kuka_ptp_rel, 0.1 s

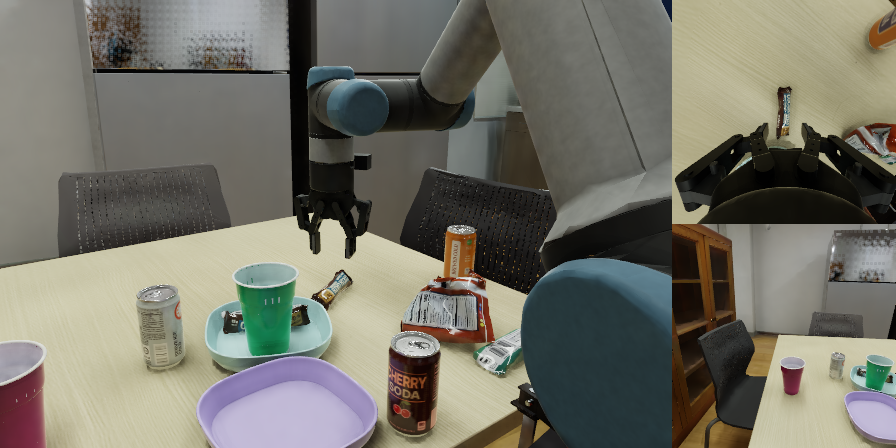R joints -204 -54 94 -130 -90 39, 648 -146 99, 0 -1 -100, -89 -45 1, 53. Camera 17 401 389, 72 -63 -28, -66 -75 0

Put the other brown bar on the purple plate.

PTP_REL {A1 0.05, A2 0.19, A3 0.10, A4 -0.31, A5 -0.03, A6 0.02}
